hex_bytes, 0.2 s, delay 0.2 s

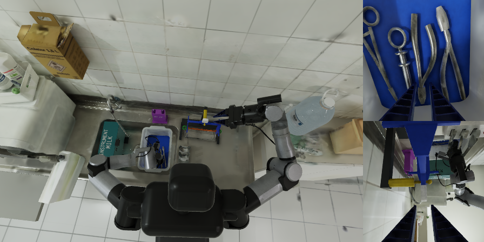R 182 874 354, -79 61 9, -11 0 -99, 25. L -166 1298 209, 3 99 15, 98 0 -18, 23. Camera 1326, 1 93 37, 100 -1 0

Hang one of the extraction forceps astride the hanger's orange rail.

800800800800800800C09802801822800800800C7D
